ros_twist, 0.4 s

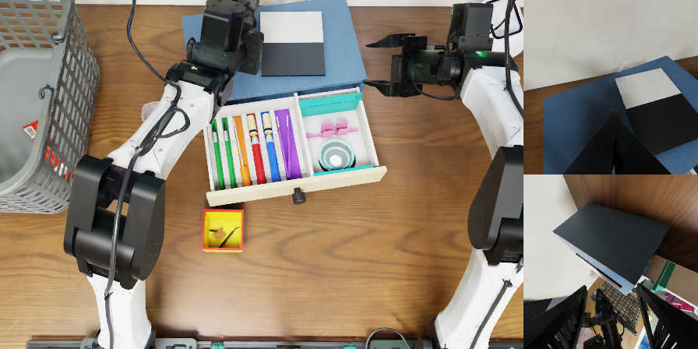R 520 -164 147, 44 68 -58, -79 -1 -61, 61. L 560 73 176, 79 -22 -57, -26 -96 0, 0. Camera 33 39 898, 33 0 -94, 0 -100 0

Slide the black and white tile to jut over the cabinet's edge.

right_twist: {linear: {x: 0.195, y: -0.074, z: -0.055}, angular: {x: 0.10, y: -1.42, z: 0.14}}
right_gripper: {position: 0.060}
left_twist: {linear: {x: 0.000, y: 0.000, z: 0.000}, angular: {x: 0.00, y: 0.00, z: 0.00}}
left_gripper: {position: 0.000}
